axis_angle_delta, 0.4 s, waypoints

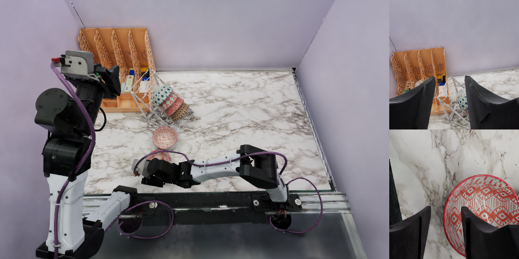R 120 216 57, 30 72 -62, 95 -19 24, 44. L 253 264 537, 97 -15 18, -15 -99 -1, 44. Camera -172 45 941, 50 -1 -87, -2 -100 0

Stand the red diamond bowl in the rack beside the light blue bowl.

right position: 0.0 -0.4 -0.8; rotation: -0.91 0.41 0.09 1.0; gripper: 4.6
left position: -0.1 0.0 0.0; rotation: 0.88 -0.45 0.18 0.2; gripper: 4.4
